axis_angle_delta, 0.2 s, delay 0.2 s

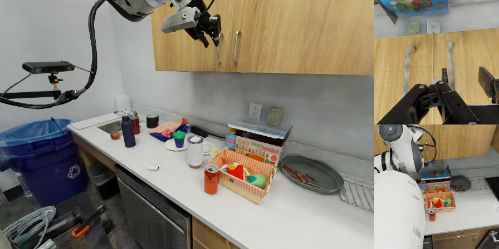R 682 41 600, 77 1 -64, -2 100 0, 44. Camera 166 -342 531, 65 66 -38, 71 -71 -2

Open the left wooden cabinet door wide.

position: 2.9 -1.2 -0.9; rotation: 0.01 0.12 -0.99 2.4; gripper: 4.4
